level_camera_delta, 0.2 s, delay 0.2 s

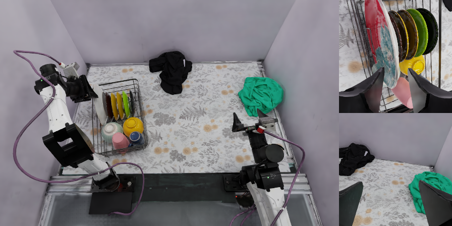R 291 690 402, -14 -24 96, 99 -11 11, 90. L -377 730 526, 29 75 59, 92 -40 5, 38. Camera 960, -2 86 51, 100 3 0

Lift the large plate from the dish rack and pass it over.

R500500500 L507519506500498501494
